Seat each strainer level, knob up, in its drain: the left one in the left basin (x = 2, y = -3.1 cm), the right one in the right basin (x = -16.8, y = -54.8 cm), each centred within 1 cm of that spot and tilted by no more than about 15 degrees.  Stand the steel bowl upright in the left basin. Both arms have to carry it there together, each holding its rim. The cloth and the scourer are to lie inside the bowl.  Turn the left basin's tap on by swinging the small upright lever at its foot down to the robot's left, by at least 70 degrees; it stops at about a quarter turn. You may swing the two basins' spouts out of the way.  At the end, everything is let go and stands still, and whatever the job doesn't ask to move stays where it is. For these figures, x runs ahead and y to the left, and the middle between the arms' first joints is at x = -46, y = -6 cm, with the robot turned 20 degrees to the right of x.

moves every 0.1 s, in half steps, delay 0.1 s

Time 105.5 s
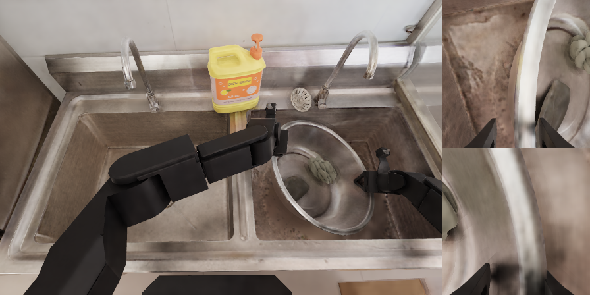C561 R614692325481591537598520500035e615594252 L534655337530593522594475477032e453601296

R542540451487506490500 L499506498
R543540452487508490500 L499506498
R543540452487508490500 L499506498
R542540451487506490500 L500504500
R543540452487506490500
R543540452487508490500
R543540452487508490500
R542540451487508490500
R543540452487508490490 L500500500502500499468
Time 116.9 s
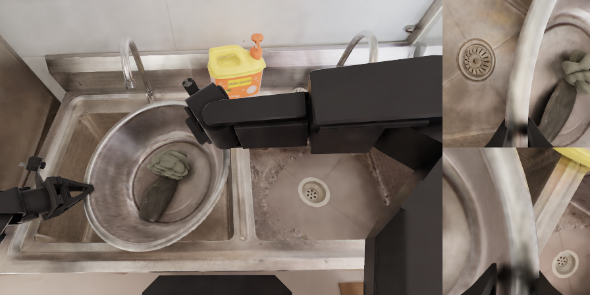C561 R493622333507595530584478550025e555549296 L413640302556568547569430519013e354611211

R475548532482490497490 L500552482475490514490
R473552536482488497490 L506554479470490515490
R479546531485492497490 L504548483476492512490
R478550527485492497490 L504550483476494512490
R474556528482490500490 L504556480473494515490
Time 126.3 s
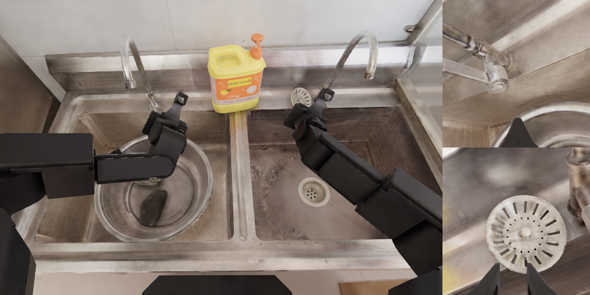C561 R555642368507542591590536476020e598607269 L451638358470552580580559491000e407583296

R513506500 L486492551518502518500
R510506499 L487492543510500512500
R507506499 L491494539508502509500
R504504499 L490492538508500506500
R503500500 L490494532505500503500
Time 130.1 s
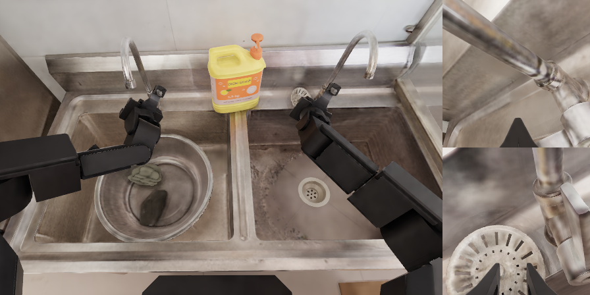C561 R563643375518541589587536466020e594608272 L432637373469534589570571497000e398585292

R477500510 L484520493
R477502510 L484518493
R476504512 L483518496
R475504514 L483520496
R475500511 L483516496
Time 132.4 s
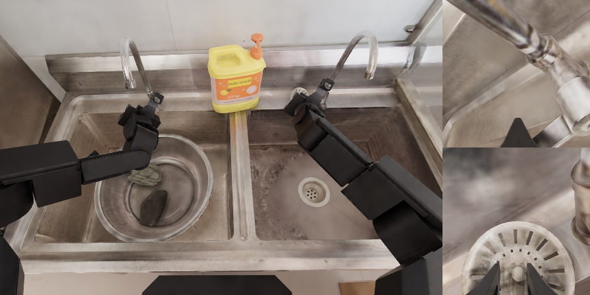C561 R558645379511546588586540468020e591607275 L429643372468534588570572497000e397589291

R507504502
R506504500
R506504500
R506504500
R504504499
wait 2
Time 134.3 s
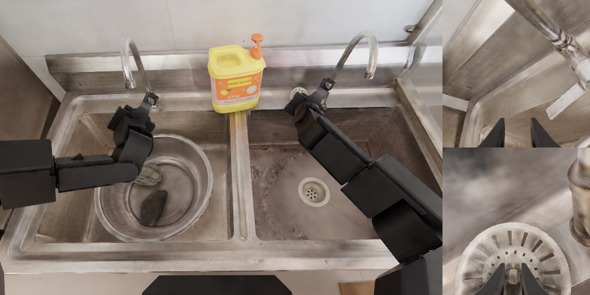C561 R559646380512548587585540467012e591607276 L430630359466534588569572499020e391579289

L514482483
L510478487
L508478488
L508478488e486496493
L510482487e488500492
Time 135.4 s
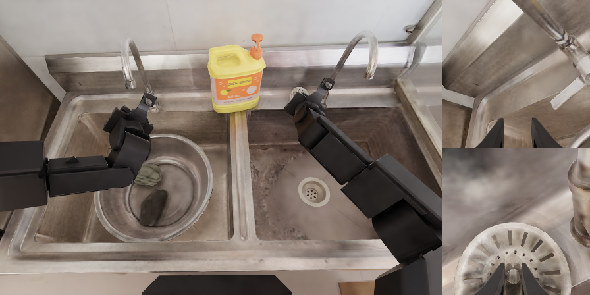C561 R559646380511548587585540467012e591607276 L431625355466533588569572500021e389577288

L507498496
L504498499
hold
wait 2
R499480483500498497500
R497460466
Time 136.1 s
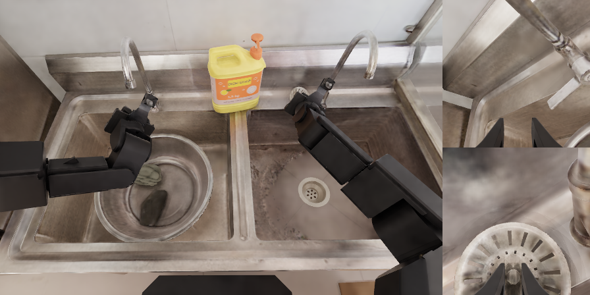C561 R559646379512548587585540466012e592607275 L432625354467533588570572499021e389577288

R489460454502482493500
R482478452504470489500
R488508452503466482500
R485528455499464480500
R488544455496464480500
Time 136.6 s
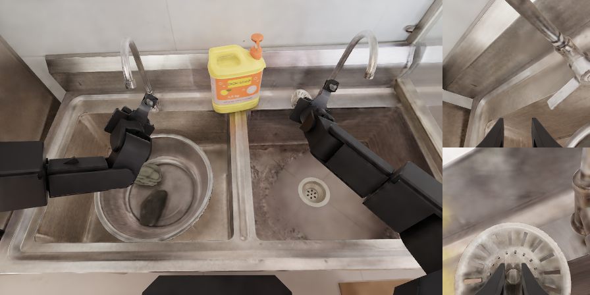C561 R556641371499546589592534484012e600602269 L432625354467533588570572499021e389577288

R492544457497464481500
R502544456497466481500
R506548455497468481500
R508552454496466483500
R512556453496466483500
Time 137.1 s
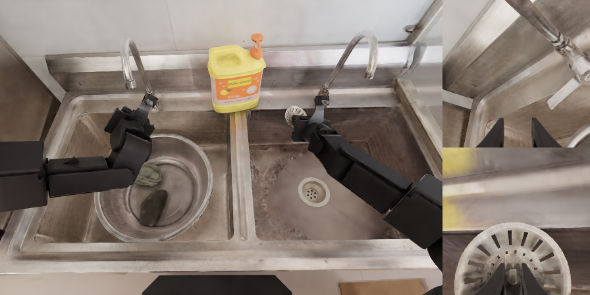C561 R552649361475547585596522516012e607599263 L432625354467533588570572499021e389577288

R525560455496470483500
R537568458496472483500
R543570458494470481500
R544572459494470481500
R548570461496472483500
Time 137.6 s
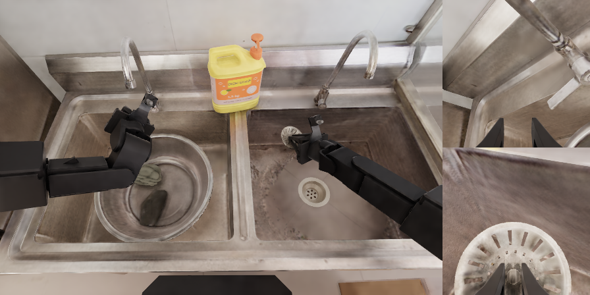C561 R551661350453552571587512548012e610597260 L432625354467533588570572499021e389577288

R550568460496472483500
R553570457496472483500
R554570459496472483500
R560570459496474483500
R558568463497474484500
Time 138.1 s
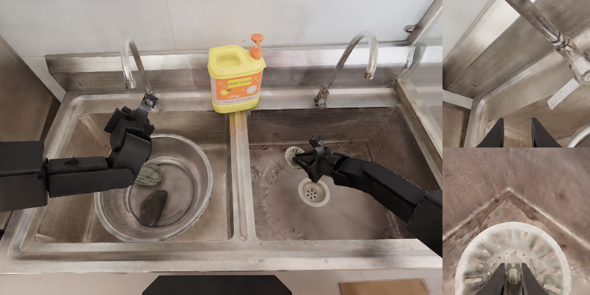C561 R556675338438558554568504573012e610597260 L432625354467533588570572499021e389577288

R543548479498484489500
R537548479497484490500
R528548468498474491500
R533550474497480490500
R543546479498482489500
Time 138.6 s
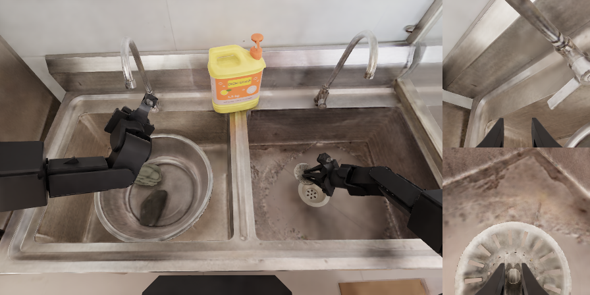C561 R565686329433563539551501586012e608599262 L432625354467533588570572499021e389577288

R543548474499476490500
R540546476499480490500
R535544486499486490500
R526540488499488493500
R519540489496490493500
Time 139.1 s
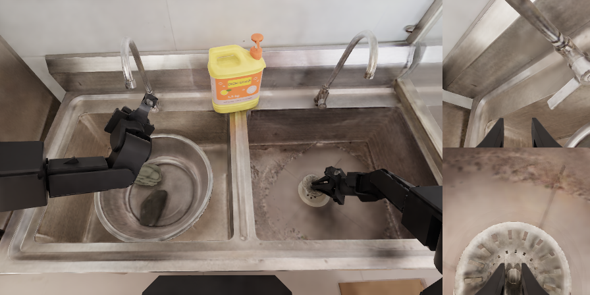C561 R573695323430566528535499593012e603602266 L432625354467533588570572499021e389577288

R513532491498492494500
R512532492498496494500
R511532491498498494500
R505532490498496494500
R503528492
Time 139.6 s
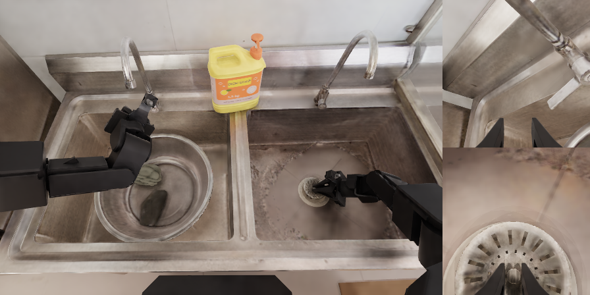C561 R576701322430567525532498595012e598605270 L432625354467533588570572499021e389577288

R503526495
R505526493
R506526492
R505520493
R503514495
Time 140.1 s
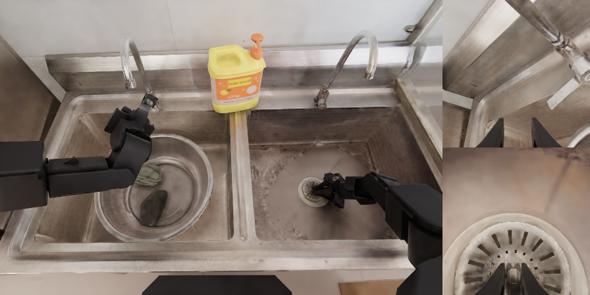C561 R576704322430567524531498595012e595608271 L432625354467533588570572499021e389577288

R500510494
R500510494
R500508494
R499508496
R500506497
hold
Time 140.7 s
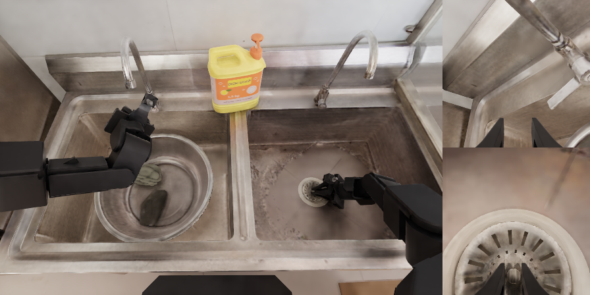C561 R576706321430568523531499595012e594609272 L432625354467533588570572499021e389577288

hold
hold
hold
R500500500500500500515
R500500500500500500515
R500500500500498500511
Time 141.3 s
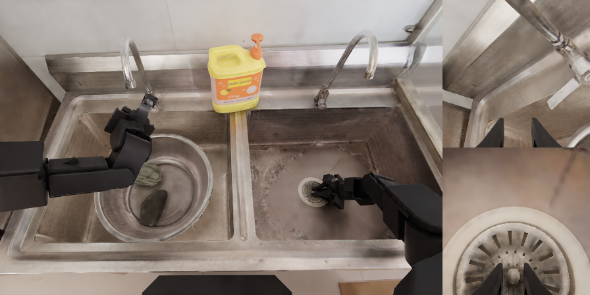C561 R576706321431568523530499595020e594609272 L432625354467533588570572499021e389577288

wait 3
R500496503
R498496501
hold
R498486501
R500472500
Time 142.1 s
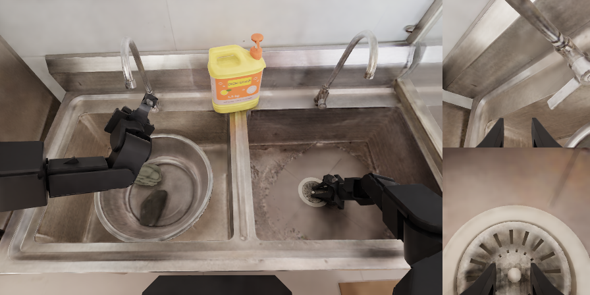C561 R576706321431569522530499596026e594609272 L432625354467533588570572499021e389577288

R506460500
R514452498
R529446497
R533438493
R526456496
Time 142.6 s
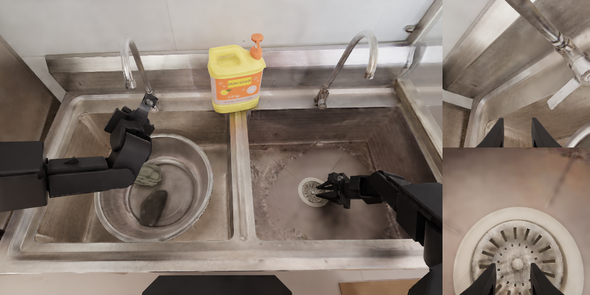C561 R579699319431569521529500596026e600603269 L432625354467533588570572499021e389577288

R513476500
R497492500
R493492501
R496494501
R496494501
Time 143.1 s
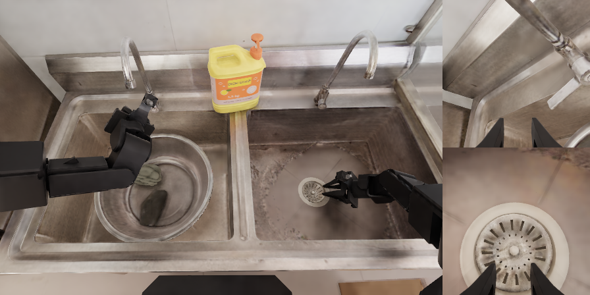C561 R582696319431569522530499595026e603600267 L432625354467533588570572499021e389577288

R497494503
R500494503
R503496503
R504496502
R507496502
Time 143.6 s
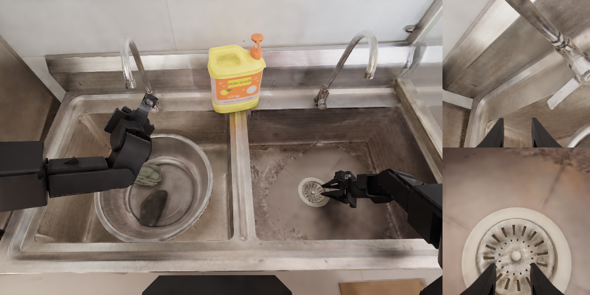C561 R581695319431569522529499596026e603600267 L432625354467533588570572499021e389577288

R506498500
hold
hold
hold
hold
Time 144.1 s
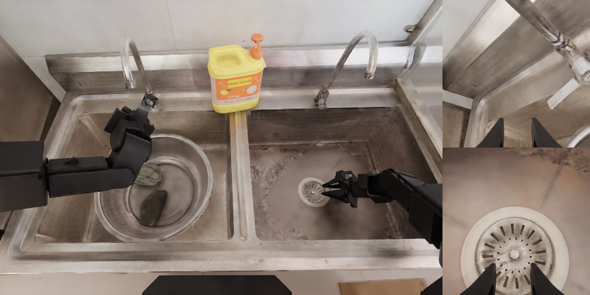C561 R582695319431569522530499596026e603599267 L432625354467533588570572499021e389577288

hold
hold
hold
hold
hold
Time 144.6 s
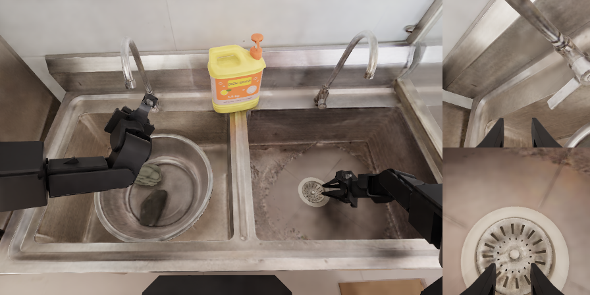C561 R582695319431569522530499596026e603599267 L432625354467533588570572499021e389577288

hold
hold
hold
hold
hold
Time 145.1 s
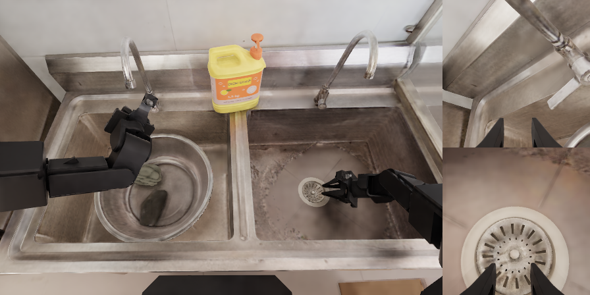C561 R582695319431569522530499596026e603599267 L432625354467533588570572499021e389577288

done
